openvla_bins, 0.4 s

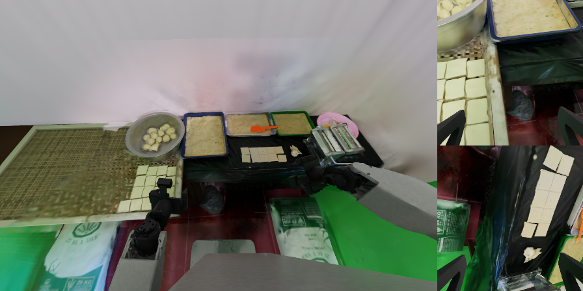R 335 120 617, -16 16 97, -28 -95 11, 89. L -177 181 594, 6 -31 95, 100 7 -4, 89. Base. Head 0 56. Camera 785, 2 -55 -83

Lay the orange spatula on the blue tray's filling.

128 128 128 128 128 128 252 128 128 128 128 128 128 253 142 136 128 128 128
